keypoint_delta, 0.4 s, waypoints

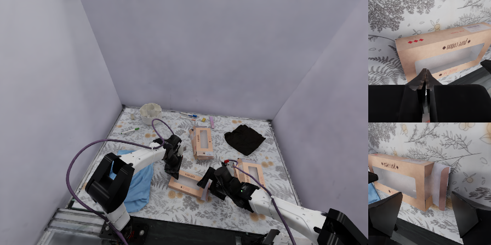R 136 758 241, -34 79 51, 81 52 -27, 84. L -10 757 293, 37 93 -3, 88 -37 -31, 0. Camera 805, 2 75 66, 100 -3 0

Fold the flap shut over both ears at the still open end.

R497508501499498501505503496 L496507499492504502491503502
